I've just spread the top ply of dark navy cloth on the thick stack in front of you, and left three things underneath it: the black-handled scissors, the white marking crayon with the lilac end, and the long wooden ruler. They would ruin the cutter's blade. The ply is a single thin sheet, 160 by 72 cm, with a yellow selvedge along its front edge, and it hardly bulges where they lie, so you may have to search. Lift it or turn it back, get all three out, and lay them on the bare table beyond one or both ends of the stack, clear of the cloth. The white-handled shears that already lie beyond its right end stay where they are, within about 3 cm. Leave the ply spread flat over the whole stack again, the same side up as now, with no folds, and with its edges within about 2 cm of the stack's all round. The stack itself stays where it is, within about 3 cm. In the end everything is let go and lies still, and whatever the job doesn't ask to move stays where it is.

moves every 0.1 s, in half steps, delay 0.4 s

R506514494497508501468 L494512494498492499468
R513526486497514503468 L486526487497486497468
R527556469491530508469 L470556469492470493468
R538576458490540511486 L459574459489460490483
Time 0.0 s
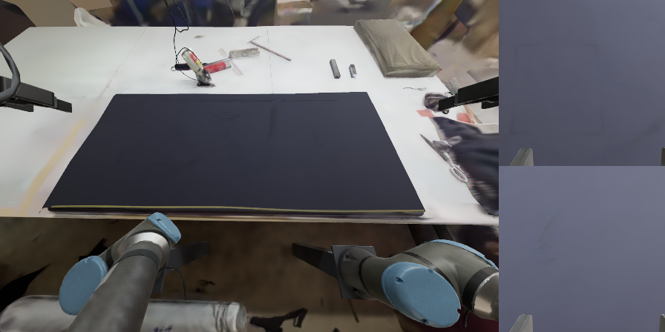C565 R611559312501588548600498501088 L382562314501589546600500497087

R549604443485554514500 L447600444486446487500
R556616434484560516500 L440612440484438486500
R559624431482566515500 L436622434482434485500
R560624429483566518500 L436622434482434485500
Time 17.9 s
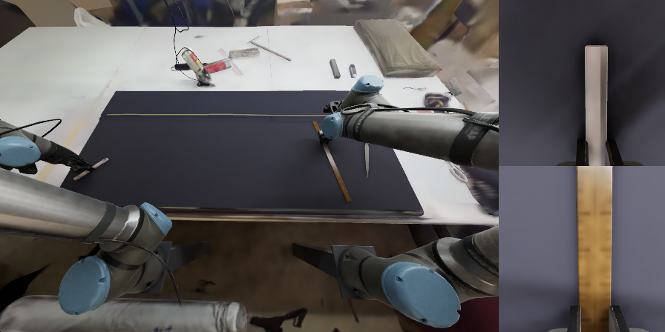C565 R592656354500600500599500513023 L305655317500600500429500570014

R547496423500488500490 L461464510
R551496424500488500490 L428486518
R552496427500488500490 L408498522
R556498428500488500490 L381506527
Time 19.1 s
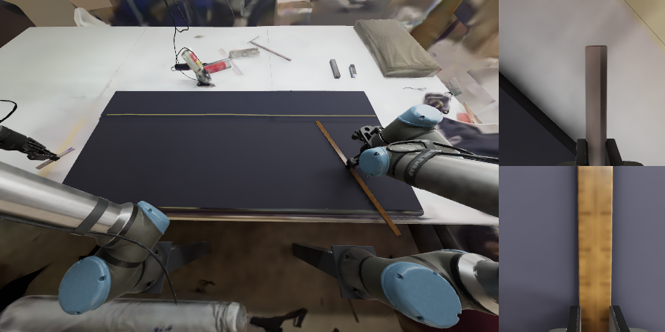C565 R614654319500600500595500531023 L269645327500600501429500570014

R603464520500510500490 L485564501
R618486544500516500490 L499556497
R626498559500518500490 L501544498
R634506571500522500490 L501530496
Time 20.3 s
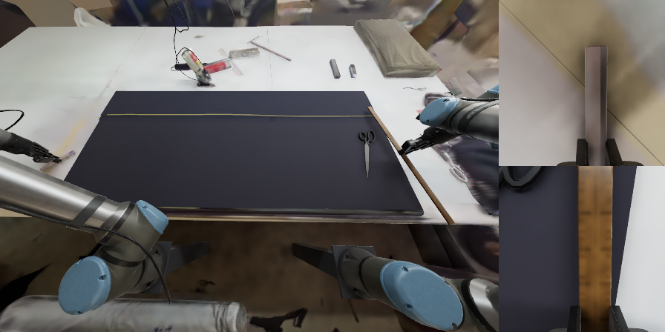C565 R676645333500600500600500510023 L249660332500600501429500570014

R521566511
R504564501
R503548499
R503532499
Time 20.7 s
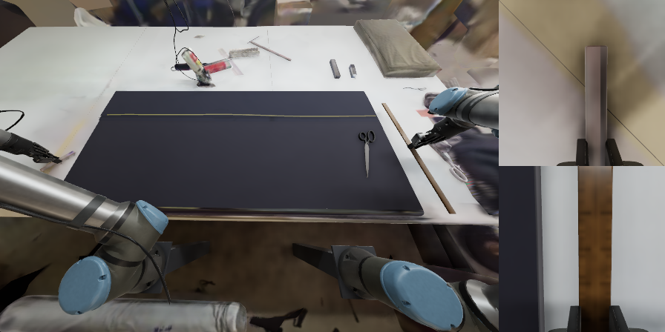C565 R692648342500600500600500500023 L249661331500600500429500570014

R501528498
R501516498
R501508498
hold
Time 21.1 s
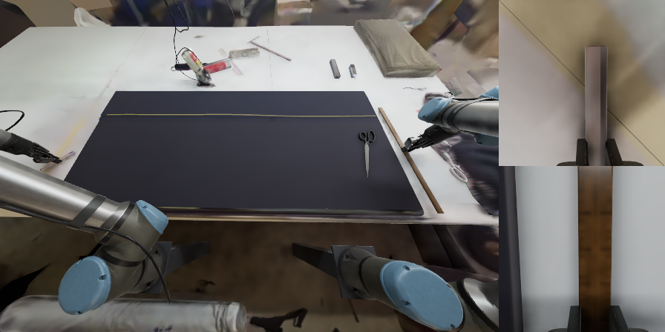C565 R694658343500600500600500500023 L249661331500600500429500570014

hold
R501502498500500500533 L500498500500500500540
R500502500500500500533 L500498500500500500540
R500500500500500500533 L500498500500500500540
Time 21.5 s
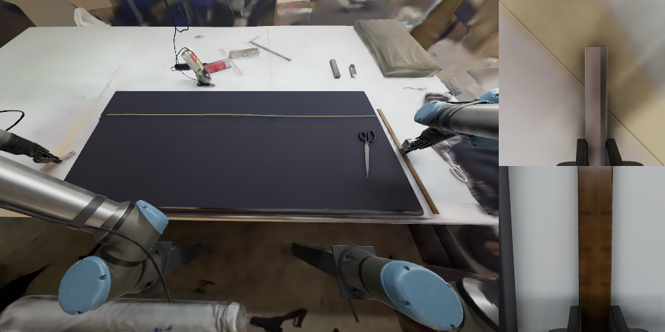C565 R694661343500600500600500500023 L249661331500600500429500570014

R500498500500500500523 L499498502500500500531
R500484500500500500511 L499482502500500500518
R502470501 L499468502499500502506
R499438502 L499438502
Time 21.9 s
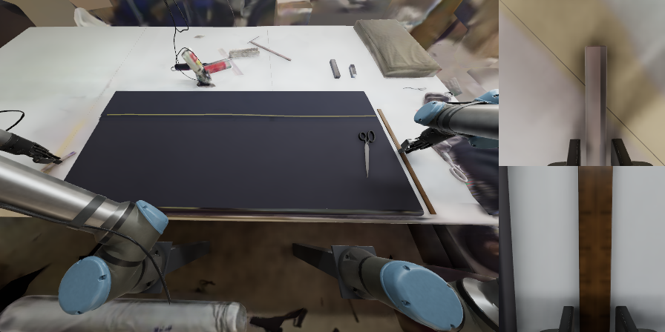C565 R694661342500600500600500500039 L249661331500600500429500570031

R499418502 L501416504
R483416501500502500500 L509418511500502500500
R468430502500506500500 L519434519500504500500
R431454498500512500500 L541458535502512501500
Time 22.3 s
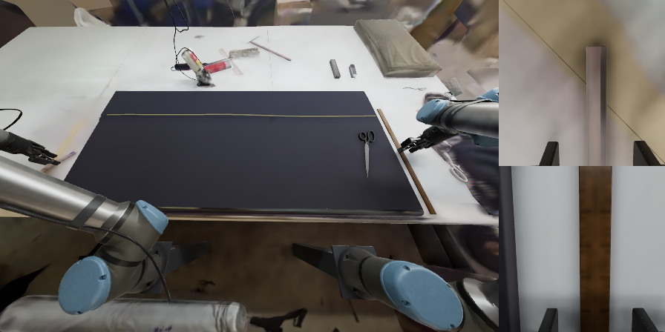C565 R694658342500600499600500500056 L249658331501600500429501570055

R406470496500516500500 L558468547502518501500
R376482492500520500500 L584484569502526501500
R367482495503522499500 L601490581500528500500
R359484492503524499500 L615492590500532500500
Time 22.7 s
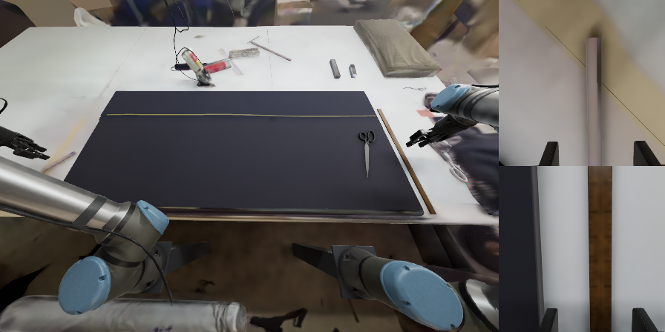C565 R692646342500600499600500498056 L251647332501600499429501571055

R361484493500522500500 L615492590500532500500
R377486494500520500500 L615492592500532500500
R394488496500516500500 L617492592500532500500
R427492496502512501500 L617492592501532503500
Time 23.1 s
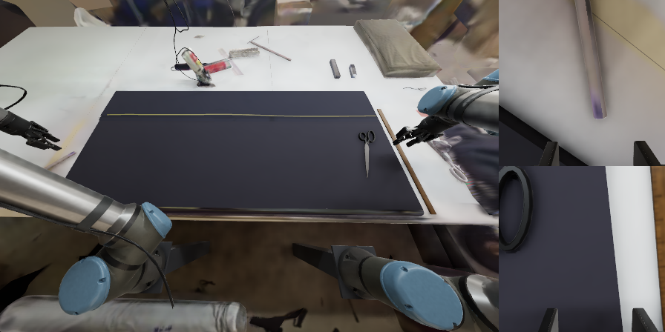C565 R669641341500600500599500485056 L267643345501600500442500582055

R448494497500508500500 L615490592501532503500
R475498498 L615490592502532501500
R487498500 L617492592500532500500
L617496592500532500500
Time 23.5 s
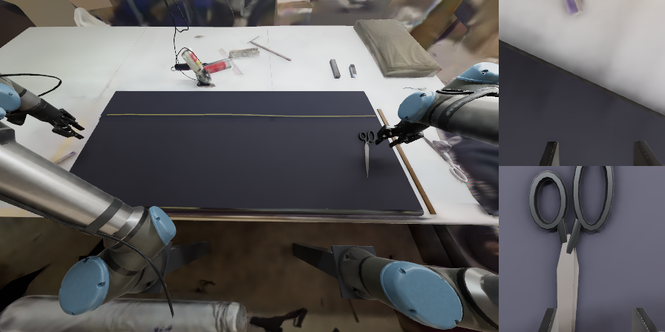C565 R647639340500600500596500473056 L288642362501600499460501592055

L617496592500530500500
L615494590500530500500
L615494590500532500500
L601496581500528500500
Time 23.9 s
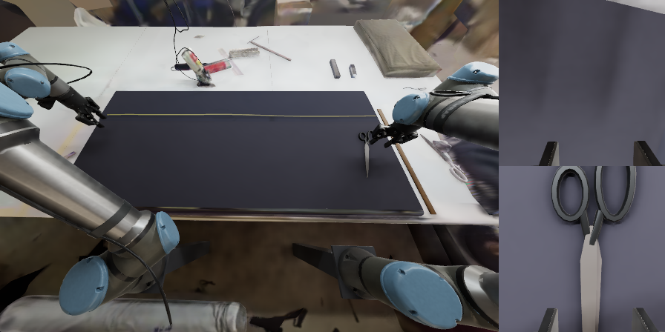C565 R643639339500600500595500470056 L309641378500600500479500598055

L586496569500524500500
L560498548500516500500
L543498534500512500500
L520500517
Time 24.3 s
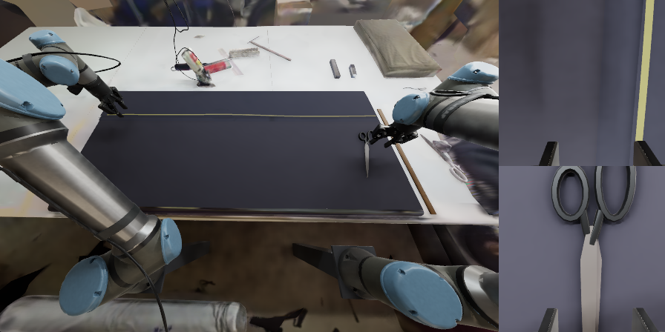C565 R643639339500600500595500470056 L330640394500600500499500600055

L509500510
hold
hold
hold
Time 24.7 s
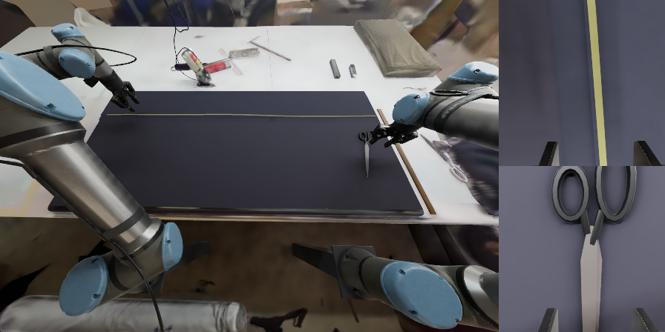C565 R643639339500600500595500470056 L341640403500600500509500600055

R502510507
R504520512500504500500
R507542523
R510554527500508500500
R508562520
R505558510
R502546501
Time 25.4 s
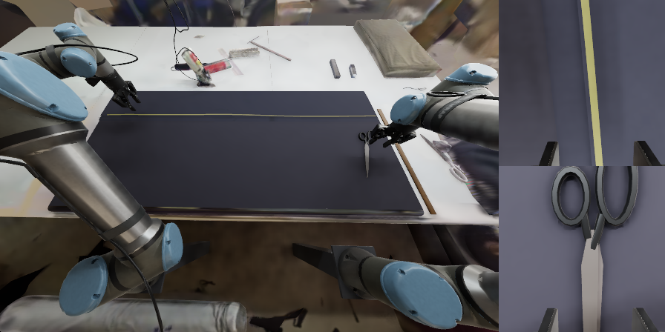C565 R643641341500600500595500469056 L341640403500600500509500600055

R503536499
R501526498
R501526498
R501518498
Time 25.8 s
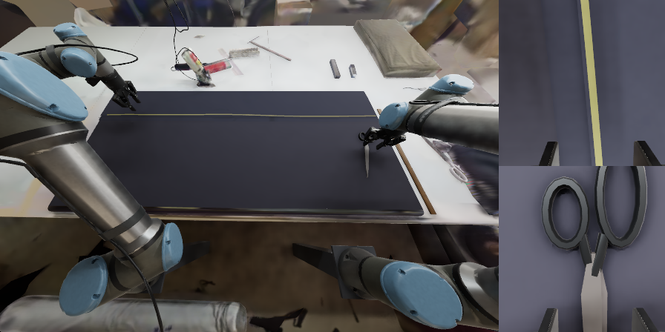C565 R644651344500600500594500467056 L341640403500600500509500600055

R501510498
R501504498
hold
hold
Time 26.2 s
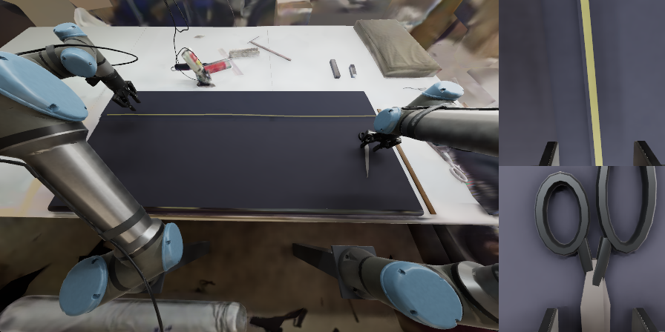C565 R644655344500600500594500467056 L341640403500600500509500600055

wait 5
R500500500500500500460
R500498500500500500460
R500500500500500500460
R500500500500500500463
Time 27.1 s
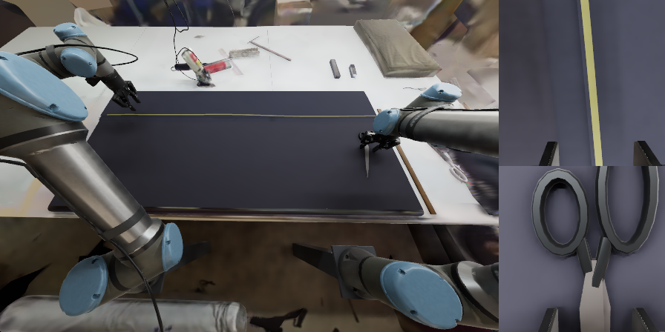C565 R644656344500600500594500467056 L341640403500600500509500600055

R500500500500500500478
R500500500500500500478
R500500500500500500478
hold
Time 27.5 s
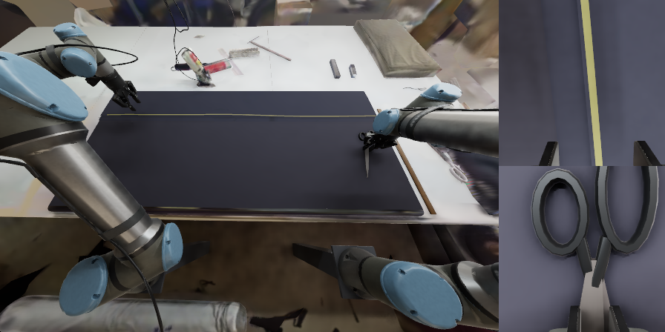C565 R644656344500600500594500467023 L341640403500600500509500600055

R500484500
R500470500
R504446501
R508434501
R527442496502496501490
R539460492502492501490
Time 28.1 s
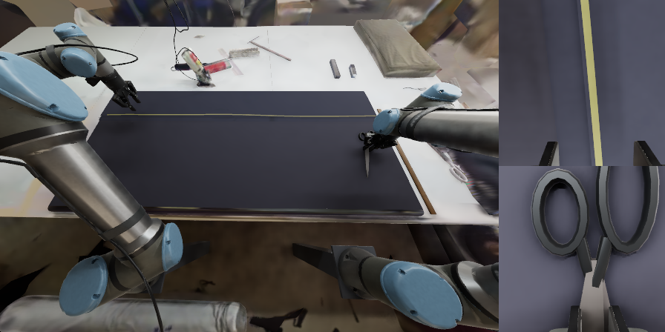C565 R644655344500600499594500467022 L341640403500600500509500600055

R573484483502488501490
R595492475500484500490
R625500466500482500490
R635502463500478500490
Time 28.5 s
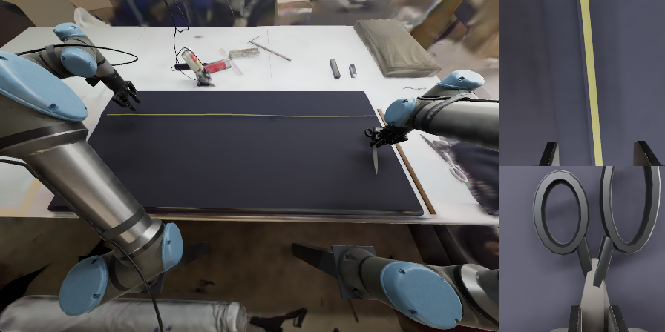C565 R647646343500600499595500468022 L341640403500600500509500600055

R642502460501478498490
R642502460501478498490
R642502461500478500490
R644504462500478500490
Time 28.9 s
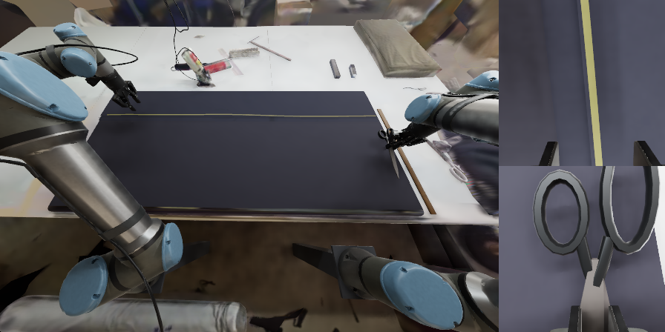C565 R661644339500600499597500476022 L341640403500600500509500600055

R637504464500478500490
R629502463500480500490
R600514473500484500490
R577526479500488500490
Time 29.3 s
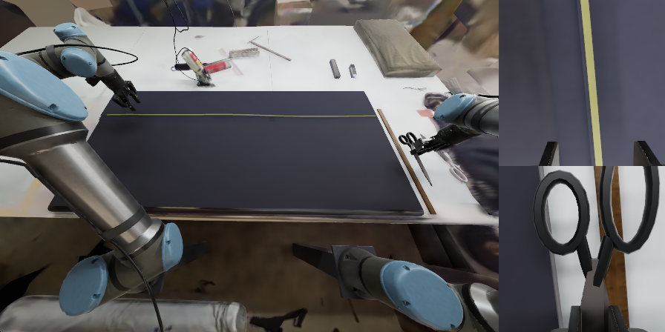C565 R691645330500600500600500492022 L341640403500600500509500600055

R539552490500494500490
R523564495
R504560499
R502544501
